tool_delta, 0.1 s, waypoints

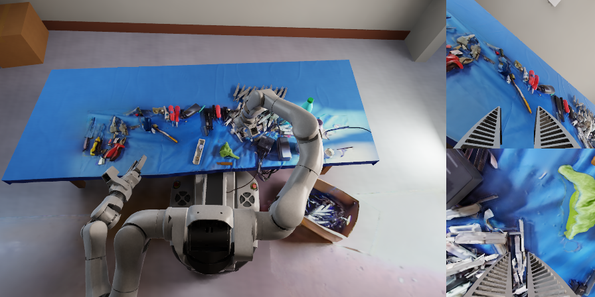R 117 1221 785, -11 97 23, -91 0 -42, 21. L -369 1111 540, 13 45 89, 75 -63 21, 50. Camera 1279, 2 88 48, 100 -2 0

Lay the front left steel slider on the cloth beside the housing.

R502501510500500498501 L499500500500499500502
